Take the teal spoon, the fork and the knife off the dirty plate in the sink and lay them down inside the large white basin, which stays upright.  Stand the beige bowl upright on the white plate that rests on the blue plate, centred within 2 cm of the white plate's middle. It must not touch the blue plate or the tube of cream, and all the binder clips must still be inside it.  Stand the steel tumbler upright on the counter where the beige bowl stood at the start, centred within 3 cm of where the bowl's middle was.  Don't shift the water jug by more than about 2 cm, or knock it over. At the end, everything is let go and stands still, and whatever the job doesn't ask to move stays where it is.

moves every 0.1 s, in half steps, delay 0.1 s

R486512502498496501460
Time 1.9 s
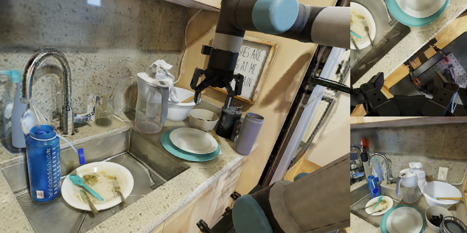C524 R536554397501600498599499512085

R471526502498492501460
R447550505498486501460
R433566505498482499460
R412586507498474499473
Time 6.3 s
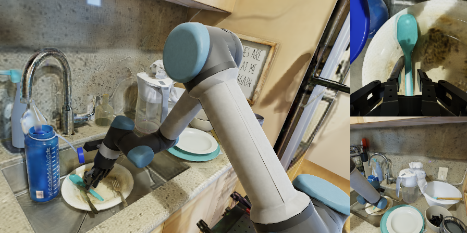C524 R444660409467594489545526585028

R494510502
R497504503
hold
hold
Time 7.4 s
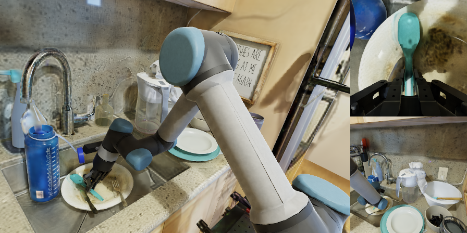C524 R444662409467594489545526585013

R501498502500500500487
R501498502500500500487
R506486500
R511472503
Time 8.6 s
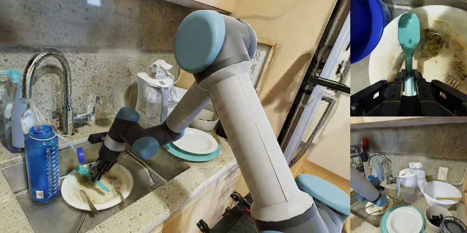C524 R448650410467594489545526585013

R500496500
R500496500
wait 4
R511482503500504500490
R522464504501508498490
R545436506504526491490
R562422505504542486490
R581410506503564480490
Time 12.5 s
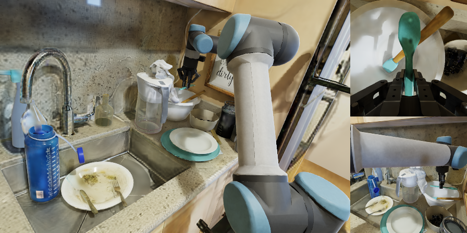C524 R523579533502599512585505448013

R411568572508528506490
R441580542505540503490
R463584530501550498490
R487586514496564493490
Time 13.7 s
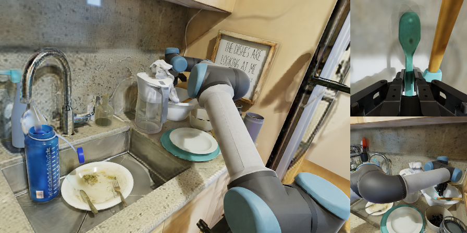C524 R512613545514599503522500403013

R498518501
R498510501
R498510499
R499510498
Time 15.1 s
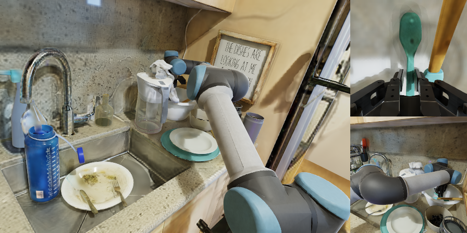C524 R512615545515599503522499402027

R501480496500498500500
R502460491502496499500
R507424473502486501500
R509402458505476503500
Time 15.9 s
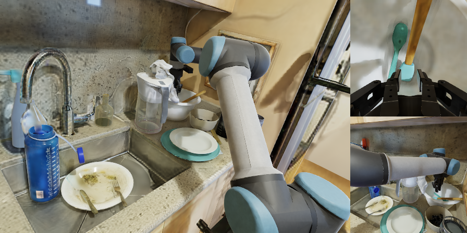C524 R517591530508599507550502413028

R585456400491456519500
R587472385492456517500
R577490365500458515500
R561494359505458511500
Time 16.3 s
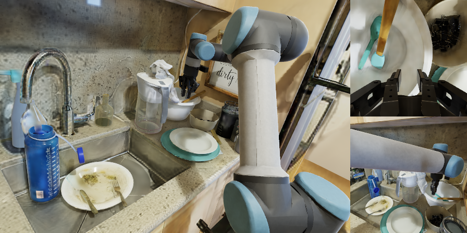C524 R531587510496600502572504431028

R535502350509460508500
R518506349508460506500
R493514348507460504500
R477518350507460504500
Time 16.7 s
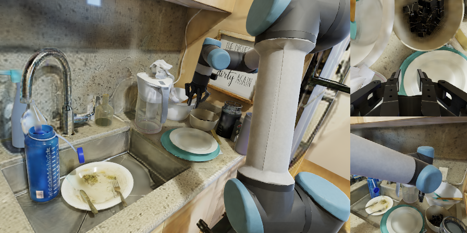C524 R536590482491600504586510451028

R455524355507460502500
R446526357506462500500
R431532364504462499500
R424534368504464499500
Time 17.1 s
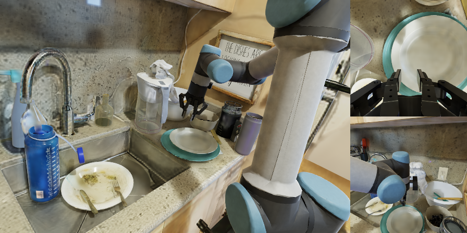C524 R527595456490599505596511473028

R412540378504464501500
R407542381504464501500
R398546392502464499500
R393550398502466499500
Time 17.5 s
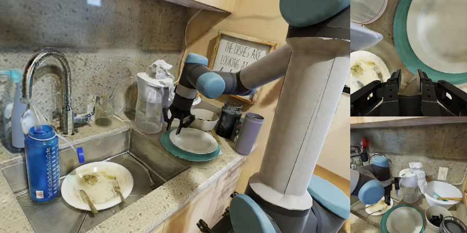C524 R510603435489599504599511496028

R386558408500466500500
R383562413499466502500
R378568423495464506500
R375568430496464509500
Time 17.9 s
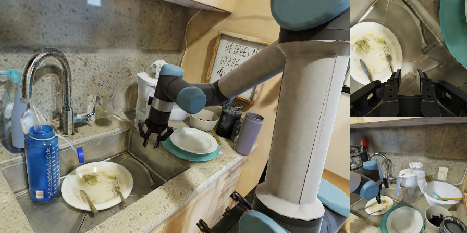C524 R490615419488599500598512517028

R374574439494460516500
R373576443492458521500
R375584449487456527500
R378586454484454530500
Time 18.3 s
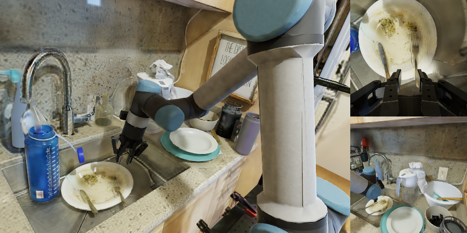C524 R467629408478597491589524540028

R400584463484462525500
R418580470485470521500
R450562479493484510500
R467548487496490507500
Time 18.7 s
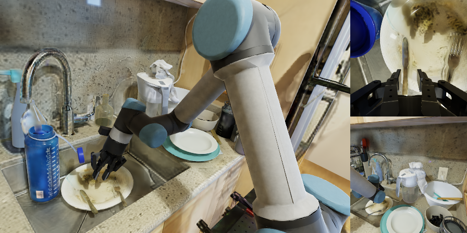C524 R452644402468592476575540553028

R486522494
R489510499
R494498502
R497498503
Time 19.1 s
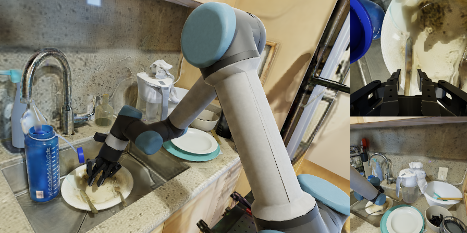C524 R450647401468591476574540554028

R497496503
R497496503
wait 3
R496514495
R491530490
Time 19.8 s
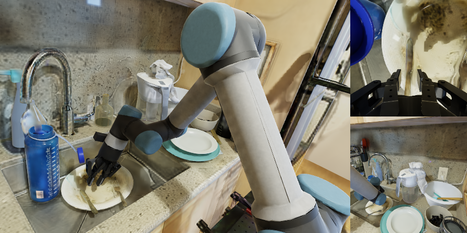C524 R450647401467591476574541554028

R485552484
R480562481
R482556482
R485544486
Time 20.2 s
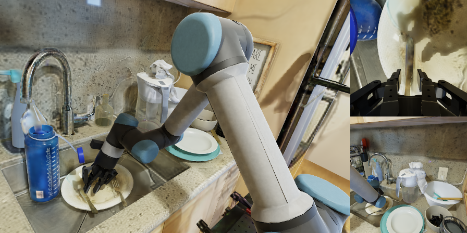C524 R447657398467591476573541554028

R491530492
R492526494
R497516497
R499508496
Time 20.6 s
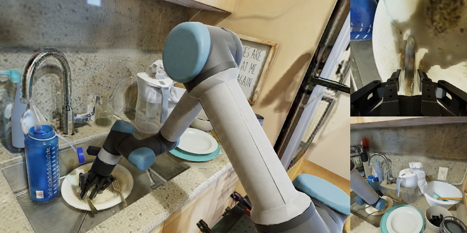C524 R445661397467591476573541554028

hold
hold
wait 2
R502502499500502500472
R502502499500502500472
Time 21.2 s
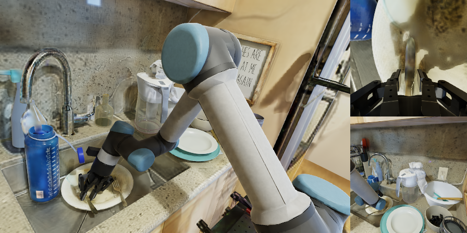C524 R445661397467591476574541554027

R502500499500502500473
R500500500500500500484
R500500500500500500484
R500500500500500500484
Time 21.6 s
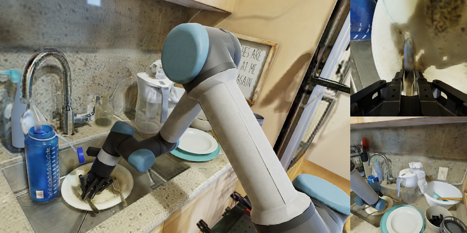C524 R446661397467591476574541554016

R506486505
R509474508
R513452515
R511442518
R509444518
R506456515
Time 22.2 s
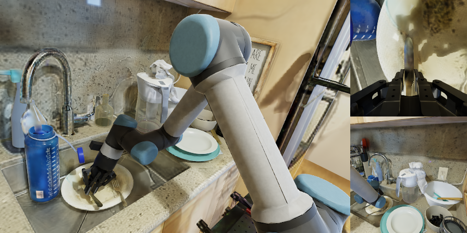C524 R448653399467591476574540554016

R503474510
R502484506
R499492502
R499492502
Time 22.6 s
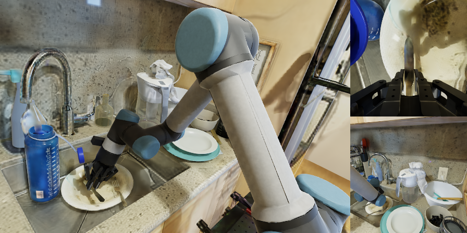C524 R449650400467591476574540554016

R497492503
R497492505
R497494503
R499496502
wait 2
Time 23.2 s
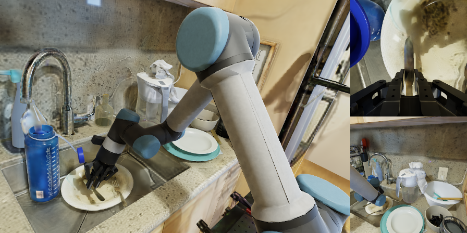C524 R448650400467591476574541554016

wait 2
R510482507501502498490
R520466513503504497490
R546438522507514490490
R564426525510520485490
R591408534514532477490
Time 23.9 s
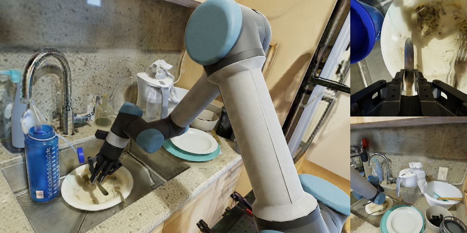C524 R455640403470594482579535550016

R604404541517538474490
R618404547516542475490
R621408550512542476490
R624416553507540481490
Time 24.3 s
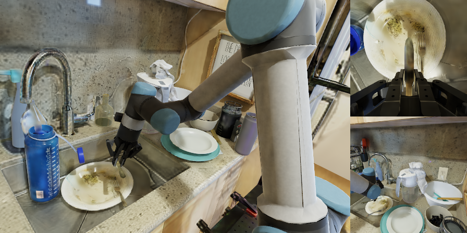C524 R474623411482598497593518532016

R623420558506538484490
R623428566505534488490
R623430572504530491490
R620436582502526493490
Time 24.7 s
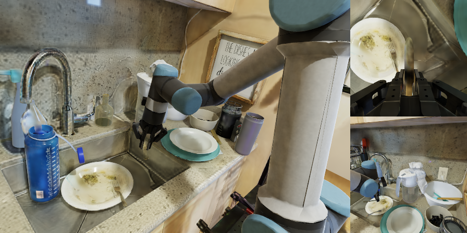C524 R495609423490599504599510511016

R615440587501524496490
R608446600499520498490
R602450608499516498490
R593454619499510498490
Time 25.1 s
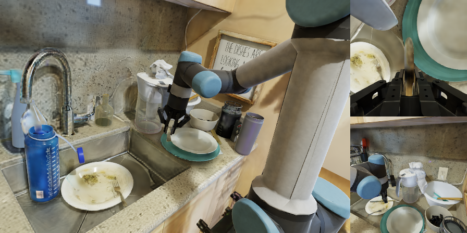C524 R515598440492600505600508498016

R586456623501508498490
R575462630501506498490
R571466636
R560470641501504498490
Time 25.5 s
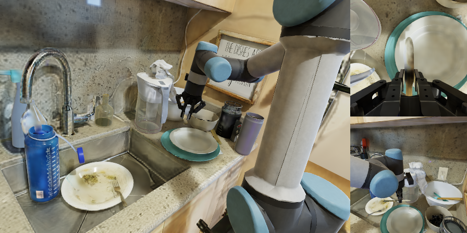C524 R529590463493600507600507494016

R555472644501506498490
R543476648501510496490
R535480650500512494490
R521482652502518493490
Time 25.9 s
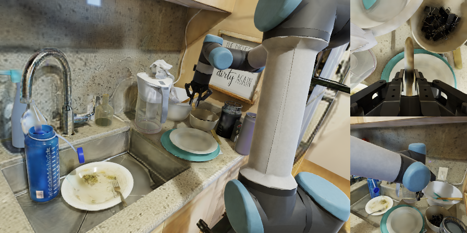C524 R537584490495600508599506489016

R512484655504522493490
R493490654506534492490
R481494656505540490490
R459502645510556491490
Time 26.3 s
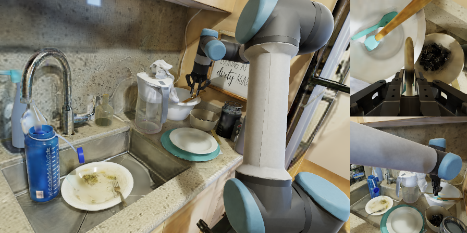C524 R537580518502599513596502470016

R444508637512564490490
R435522605514570492490
R436532579515566494490
R445546547513560494490
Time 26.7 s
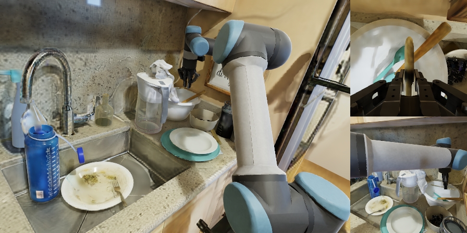C524 R527581538513597519576502435016

R450550537513556494490
R464578527505556494490
R470598525498560494490
R485616519491552498490
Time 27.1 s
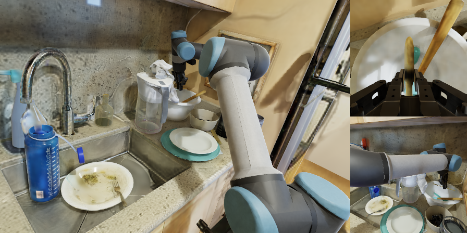C524 R520591545523596517548504412016

R492614515489542499490
R498596507492524500490
R500576506494514500490
R501556502496506499490
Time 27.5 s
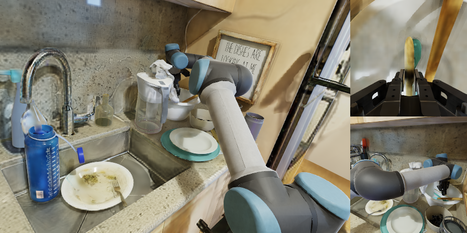C524 R519606547525596509530501405016

R501552502
R500536500
R499524498
R499516498
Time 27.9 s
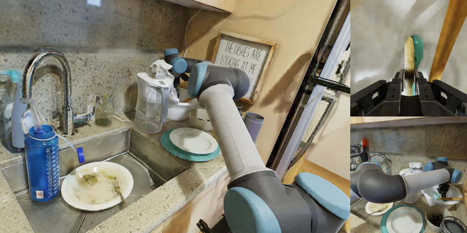C524 R519611547525597507529500404016

R499516498
R499516498
R499514498
R499510498
R499504498
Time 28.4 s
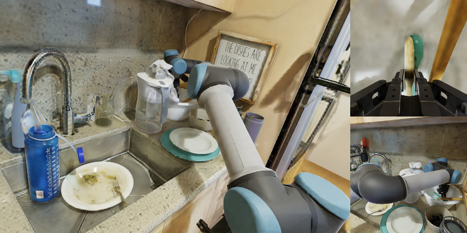C524 R519612547525596507529499404016

hold
hold
hold
R500500500500500500514
R500500500500500500512
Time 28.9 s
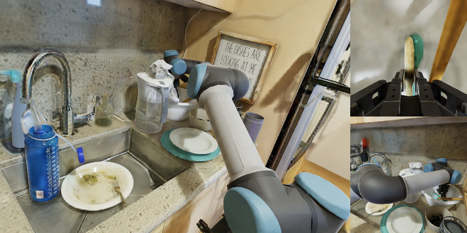C524 R519612547526596507529499404016

R500500500500500500512
R500500500500500500505
R499480498501498502500
R500460494501496502500
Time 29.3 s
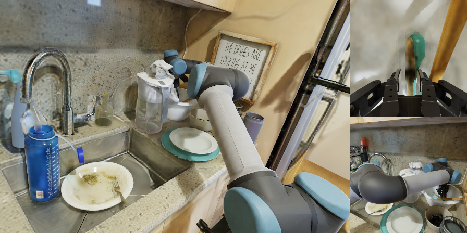C524 R518612547525596507529499404028

R495424483503484503500
R492402473504474505500
R493388454503462510500
R496388443502456514500
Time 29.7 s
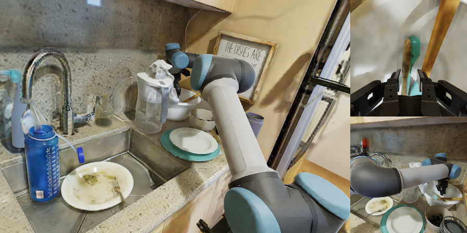C524 R517599543521597511542501409028

R517410424495458518500
R538428416489462520500
R563458396485468521500
R574472383485470521500
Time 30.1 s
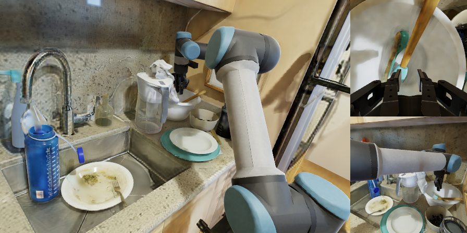C524 R522587527508599508563501422028

R574486368490470517500
R565490364494470514500
R548498359501468510500
R537500356503466510500
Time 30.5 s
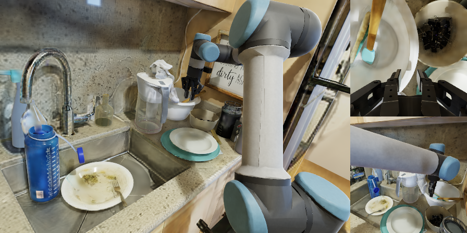C524 R534587503497600503576504435028

R515508352506464505500
R501512352507464502500
R478518354506466500500
R467522358506466500500
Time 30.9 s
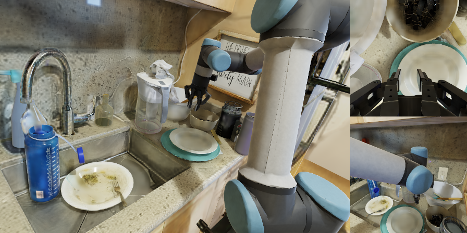C524 R535590476495600505588507454028

R449530363505466496500
R440532365505466494500
R428536373505466494500
R422540377503466495500
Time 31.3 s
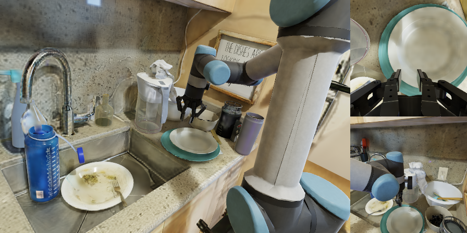C524 R525597451496600505596505473028

R414548385502464493500
R410552391500464492500
R403560403500464492500
R398566409497464490500
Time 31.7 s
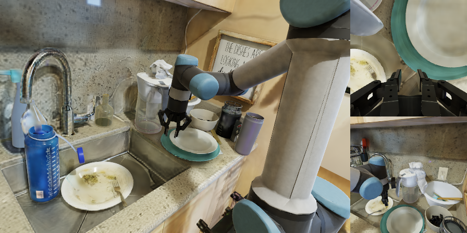C524 R509606431500600505600501495028

R392572421496462487500
R389574428493460483500
R385576440493460477500
R384578444494460473500
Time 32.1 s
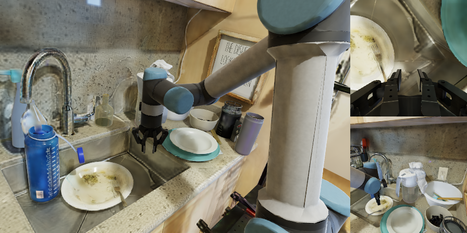C524 R490620418509600502598491520028

R385580448499458469500
R388584451501458466500
R412584463502464470500
R434582475503472474500
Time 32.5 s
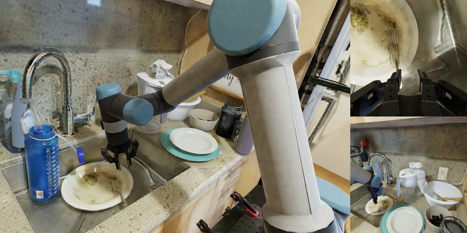C524 R470635409528596507586472543028

R472564489502484485500
R488550495502492491500
R501526502
R499512502
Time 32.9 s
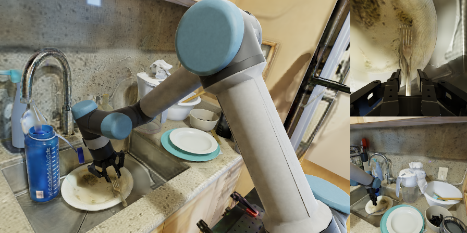C524 R467645407534593510580465549028

hold
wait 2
R504514505498502499500
R509530508493504496500
R517552510490506495500
